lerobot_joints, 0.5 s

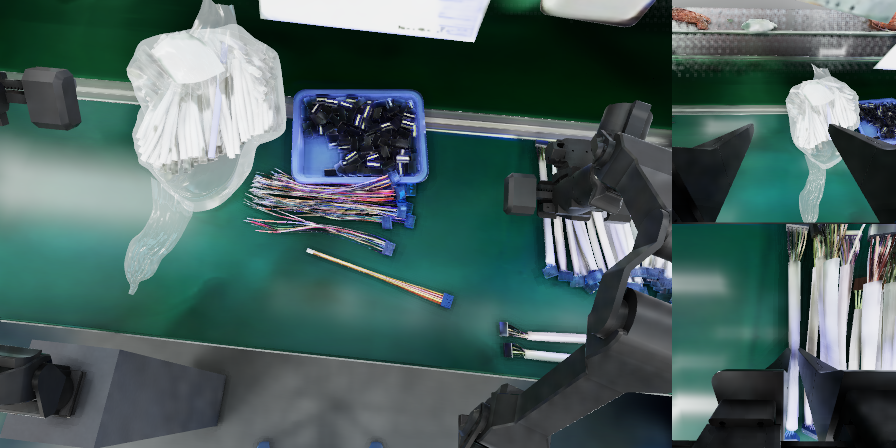R joints -18 110 71 -41 -4 -19, 367 -420 21, 19 0 -98, 1 -100 0, 6. L joints -1 70 73 -44 0 -1, 352 304 271, 75 -2 -67, -1 -100 1, 86. Camera 28 -102 738, 36 4 -93, 11 -99 0
{"right_j1.pos": -18.2, "right_j2.pos": 109.7, "right_j3.pos": 71.5, "right_j4.pos": -41.0, "right_j5.pos": -3.7, "right_j6.pos": -18.6, "right_grip.pos": 7, "left_j1.pos": -0.9, "left_j2.pos": 70.2, "left_j3.pos": 72.6, "left_j4.pos": -44.2, "left_j5.pos": 0.3, "left_j6.pos": -0.7, "left_grip.pos": 100}

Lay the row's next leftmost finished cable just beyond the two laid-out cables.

{"right_j1.pos": -18.2, "right_j2.pos": 107.1, "right_j3.pos": 75.5, "right_j4.pos": -47.4, "right_j5.pos": -3.7, "right_j6.pos": -18.5, "right_grip.pos": 2, "left_j1.pos": -0.9, "left_j2.pos": 70.2, "left_j3.pos": 72.6, "left_j4.pos": -44.2, "left_j5.pos": 0.3, "left_j6.pos": -0.7, "left_grip.pos": 100}
